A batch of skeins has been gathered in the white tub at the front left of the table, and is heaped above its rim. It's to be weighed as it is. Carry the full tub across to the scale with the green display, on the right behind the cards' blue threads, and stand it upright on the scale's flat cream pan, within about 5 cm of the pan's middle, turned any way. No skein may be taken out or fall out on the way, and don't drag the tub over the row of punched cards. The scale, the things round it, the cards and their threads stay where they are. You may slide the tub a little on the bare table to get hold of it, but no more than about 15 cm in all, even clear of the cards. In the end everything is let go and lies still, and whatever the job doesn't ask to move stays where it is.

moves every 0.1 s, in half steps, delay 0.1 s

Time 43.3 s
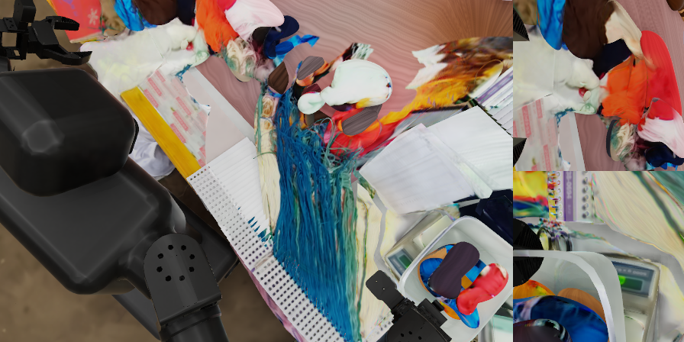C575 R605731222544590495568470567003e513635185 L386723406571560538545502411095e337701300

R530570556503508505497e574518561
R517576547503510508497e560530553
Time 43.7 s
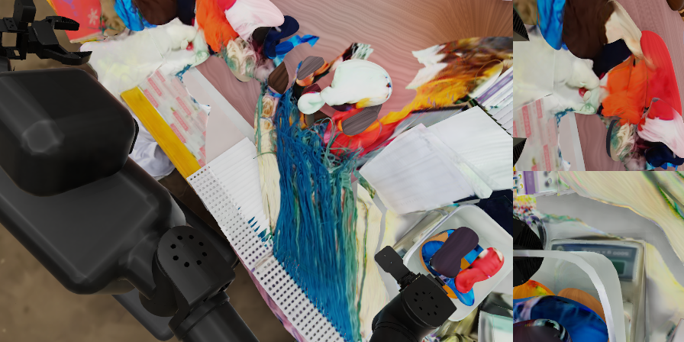C575 R609745233540592495573472562003e526640195 L386723406571560538545502411095e337701300

R500518503e508508509
hold
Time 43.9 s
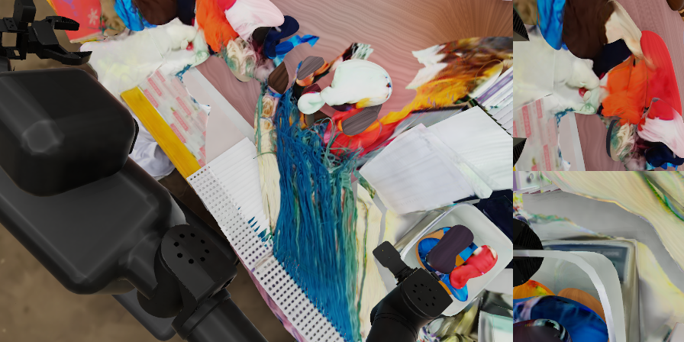C575 R609748234538592495574473561003e527641197 L386723406571560538545502411095e337701300

hold
hold
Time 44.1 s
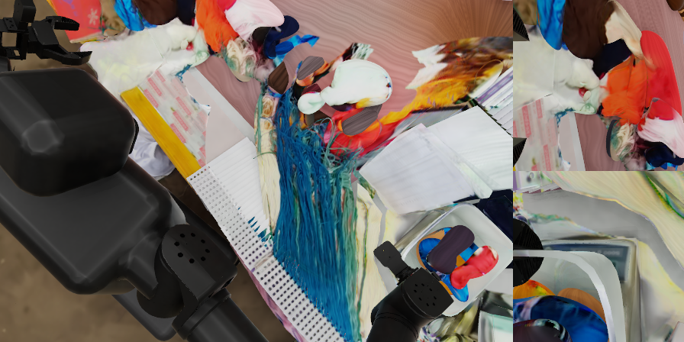C575 R609748234538592495574472561003e527641197 L386723406571560538545502411095e337701300

hold
R500504500
R501506501
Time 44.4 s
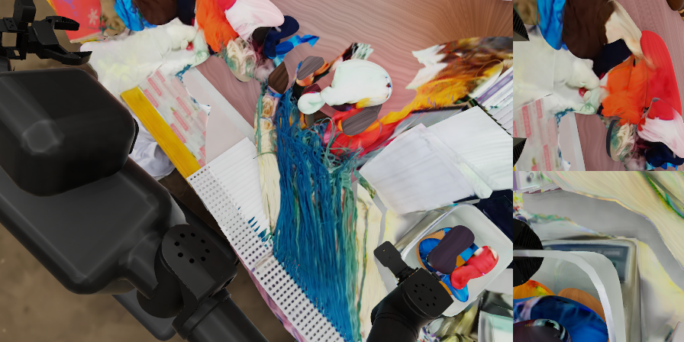C575 R609748234539592495574472561003e527642197 L386723406571560538545502411095e337701300

R501508501
R500508500
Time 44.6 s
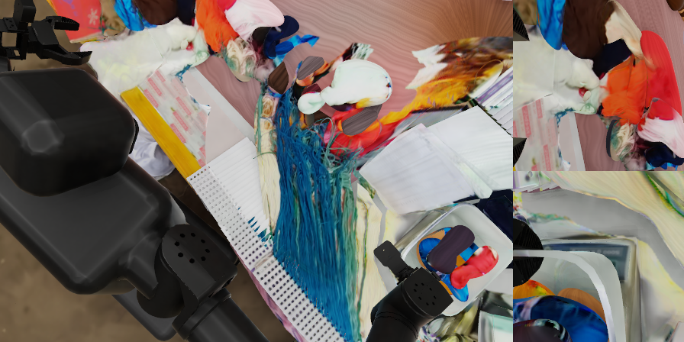C575 R610748234539592495574472561003e528642198 L386723406571560538545502411095e337701300

R499510499
R499510499
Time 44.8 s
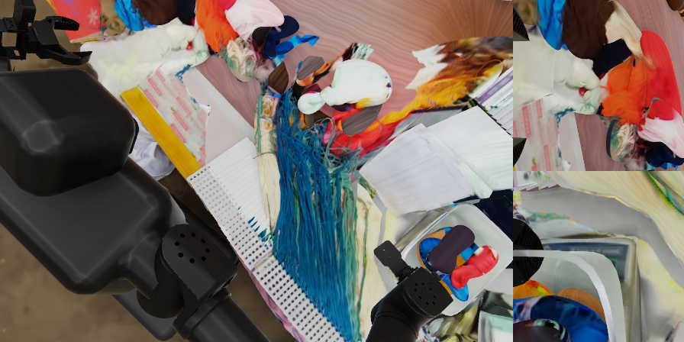C575 R610749234539592495574472561003e528642198 L386723406571560538545502411095e337701300

R499510499
R499510499
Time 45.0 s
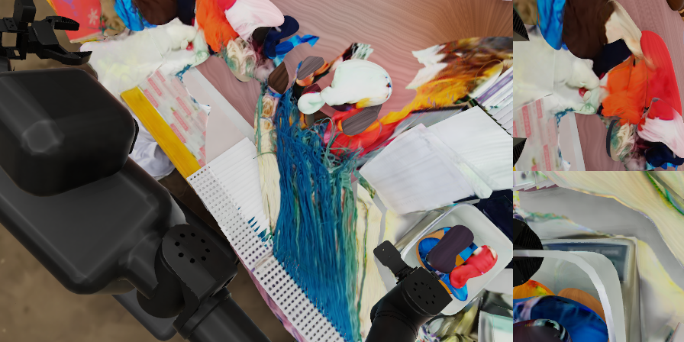C575 R610750234539592495574472561003e528643198 L386723406571560538545502411095e337701300

R497510497
R497510497
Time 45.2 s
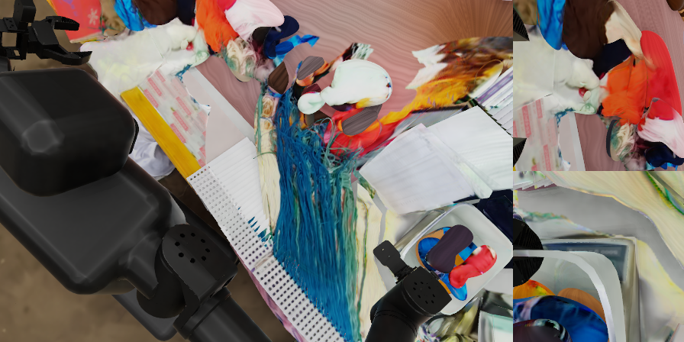C575 R610750235539592495574472561003e528643198 L386723406571560538545502411095e337701300

R498510496
R499510499
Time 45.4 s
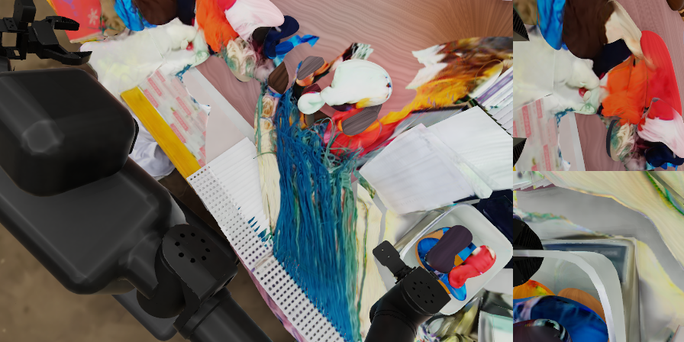C575 R610751234539592495574472561003e528643199 L386723406571560538545502411095e337701300

R499510499
R499510499
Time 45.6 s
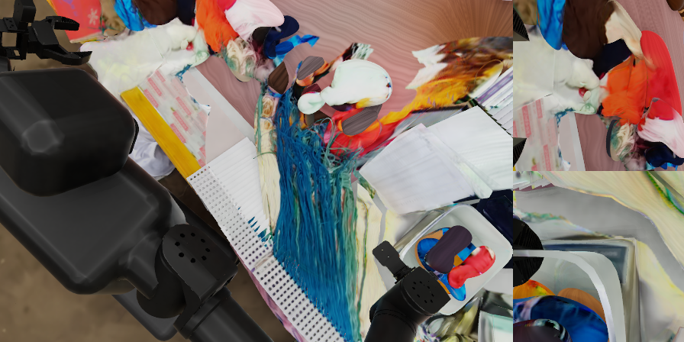C575 R610752235539592495574472561003e529644199 L386723406571560538545502411095e337701300

R497510497
R496512496
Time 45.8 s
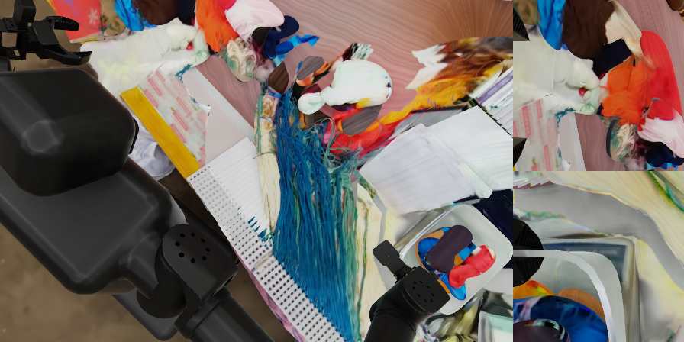C575 R610752235539592495574471561003e529644199 L386723406571560538545502411095e337701300

R494510497
R494508497
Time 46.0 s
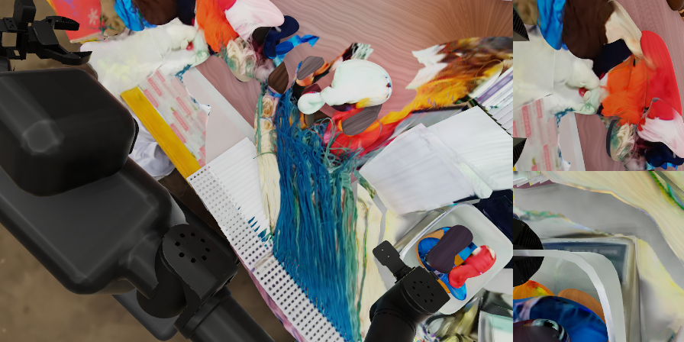C575 R611752235540592495574471561003e529644199 L386723406571560538545502411095e337701300

R494508497
R500500500500500500497
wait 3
R499502499500500500517
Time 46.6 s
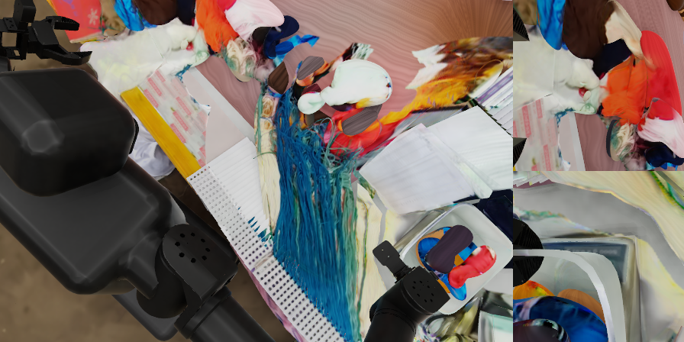C575 R611753235540592495574471561003e529644199 L386723406571560538545502411095e337701300

R499502499500500500517
R497502497499500501514
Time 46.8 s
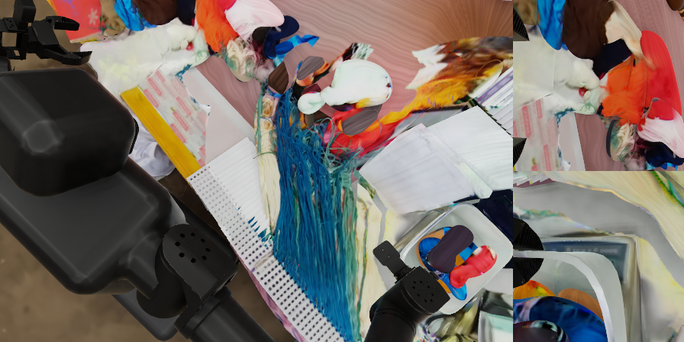C575 R611752235540592496574471561014e529644199 L386723406571560538545502411095e337701300

R497502497499500501506
hold
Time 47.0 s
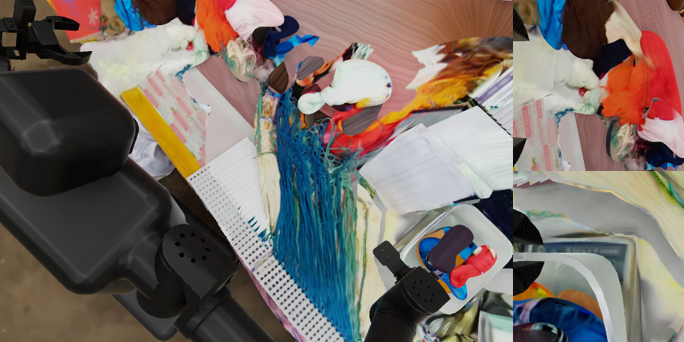C575 R611752234540592495574471561019e529644199 L386723406571560538545502411095e337701300

hold
hold
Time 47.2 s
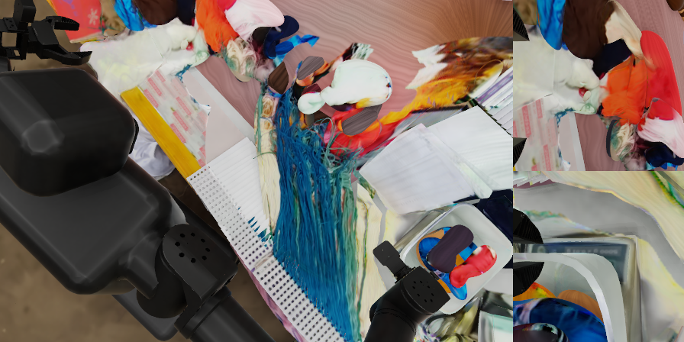C575 R611753234540592495574471561019e529644199 L386723406571560538545502411095e337701300

hold
R499498501
R497496500
R497484497
R496476496
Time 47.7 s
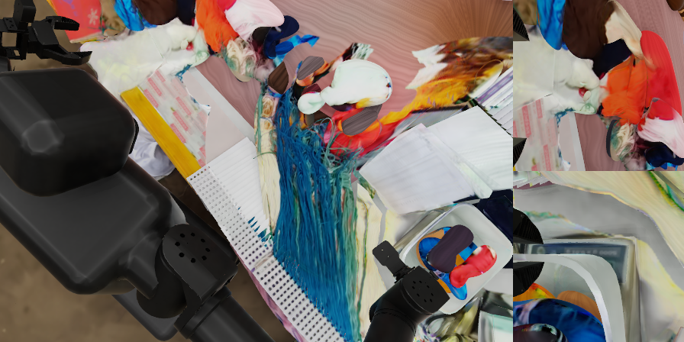C575 R610752234539592495574472561019e528643199 L386723406571560538545502411095e337701300

R493460496
R490450496
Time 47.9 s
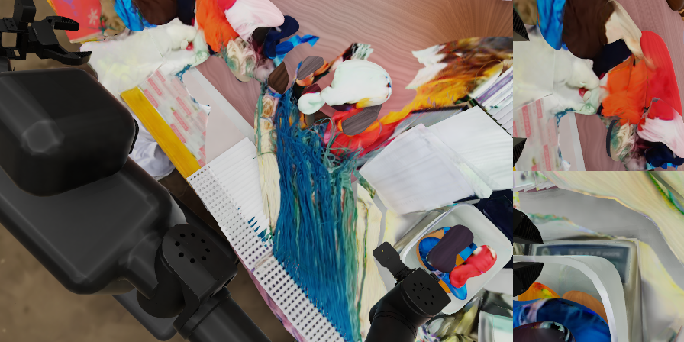C575 R609748233539592495574472561019e527641197 L386723406571560538545502411095e337701300

R488434492
R482424490
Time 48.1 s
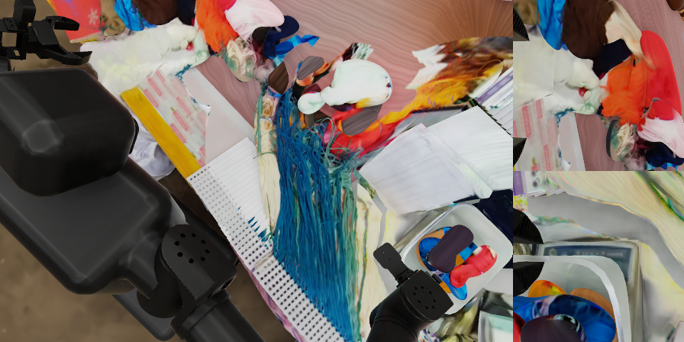C575 R608742232539592495574472561019e525637194 L386723406571560538545502411095e337701300

R478418486501500499516
R474418487503500500516
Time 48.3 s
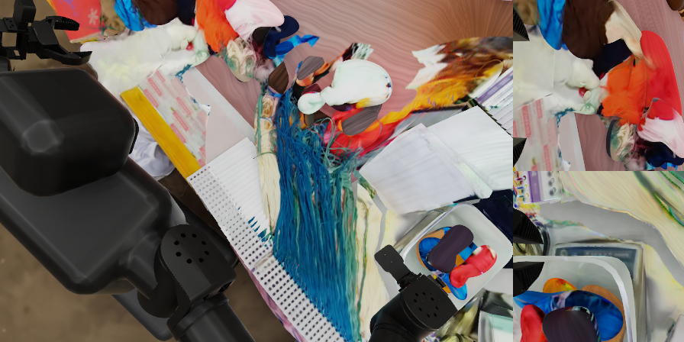C575 R606734230539592494574472561023e521632191 L386723406571560538545502411095e337701300

R475430489503500500533
R480440490501498499525
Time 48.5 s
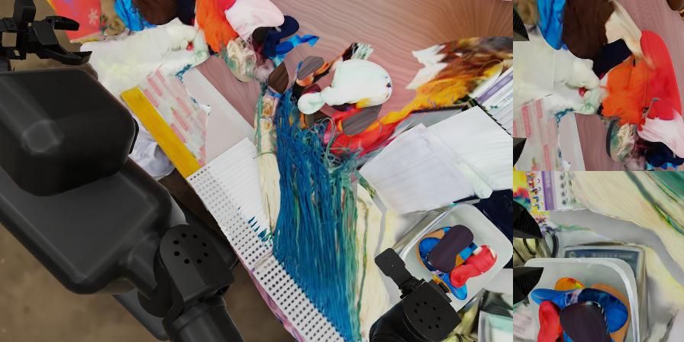C575 R603726228540592495574471560039e517628189 L386723406571560538545502411095e337701300

R487468496500498500517
R499488501500500500506
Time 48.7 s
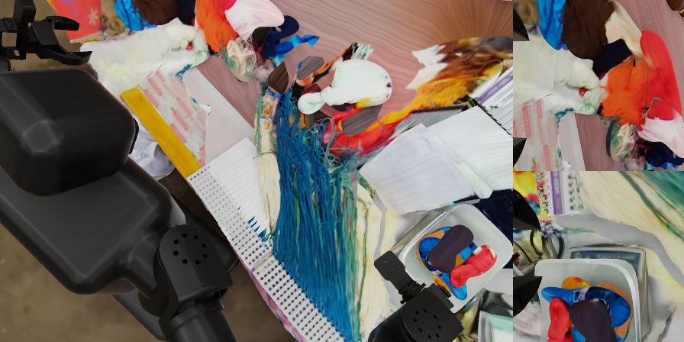C575 R602722227540592495574471561054e514626187 L386723406571560538545502411095e337701300

R499500504
hold
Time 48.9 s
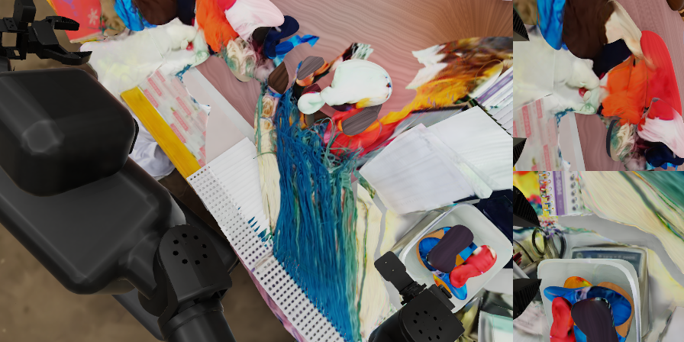C575 R601722227540592495574471561056e514626187 L386723406571560538545502411095e337701300

hold
hold
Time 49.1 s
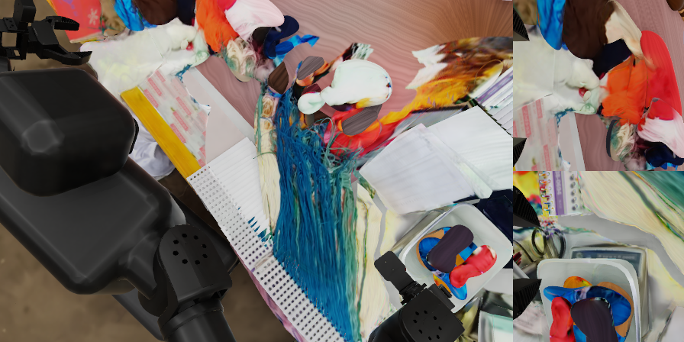C575 R601722227540592495574471561056e514626187 L386723406571560538545502411095e337701300

hold
hold
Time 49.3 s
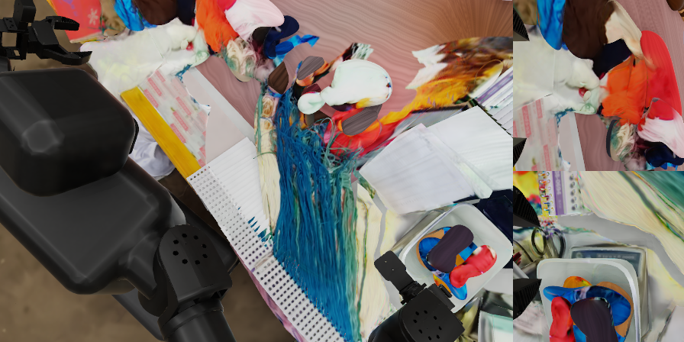C575 R601722228540592495574471561056e514626187 L386723406571560538545502411095e337701300

hold
hold
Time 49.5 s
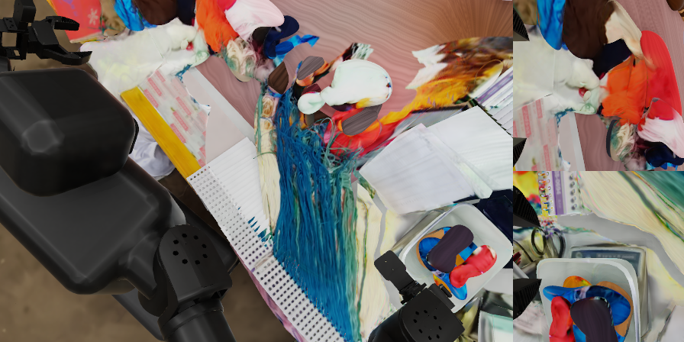C575 R601722228540592495574471561056e514626187 L386723406571560538545502411095e337701300

hold
hold
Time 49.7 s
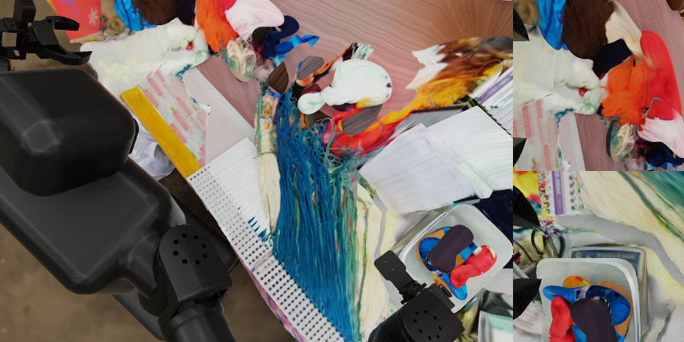C575 R601722228540592495574471561056e514626187 L386723406571560538545502411095e337701300

hold
hold
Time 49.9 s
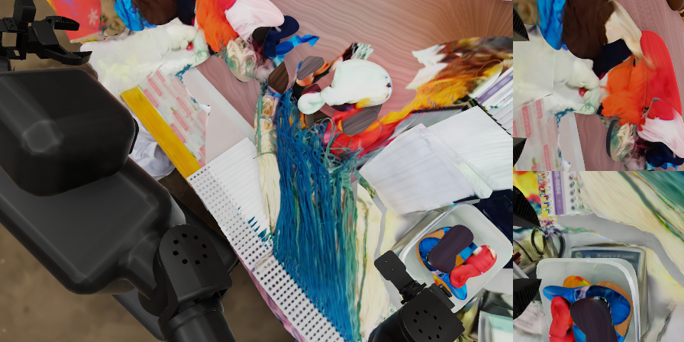C575 R601722228540592495574471561056e514626187 L386723406571560538545502411095e337701300

hold
hold
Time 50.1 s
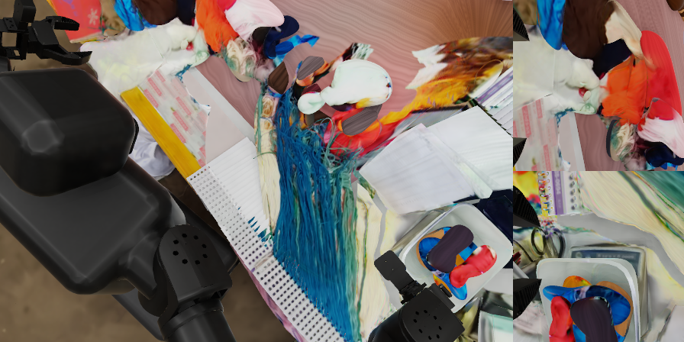C575 R601722228540592495574471561056e514626187 L386723406571560538545502411095e337701300

done
